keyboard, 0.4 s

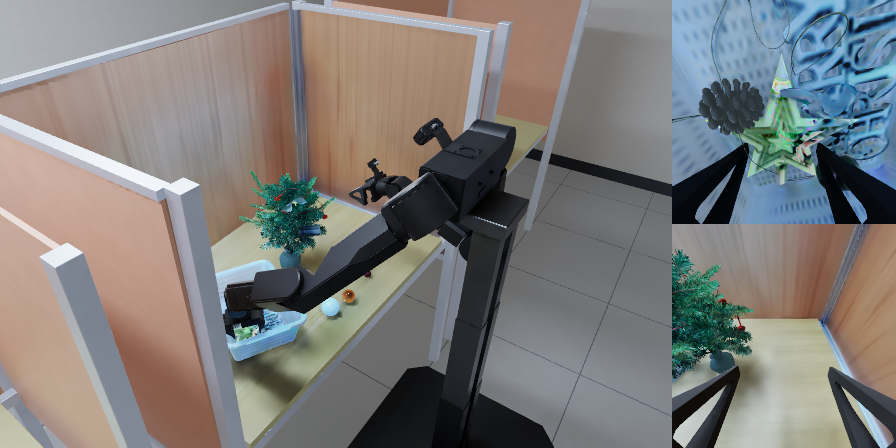R 86 911 1558, -75 36 56, 59 -3 81, 99. L -279 1174 1117, 5 100 8, 96 -7 25, 76. Camera 1197, 0 56 83, 100 0 0

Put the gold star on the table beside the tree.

R> x1 L> a1 f3
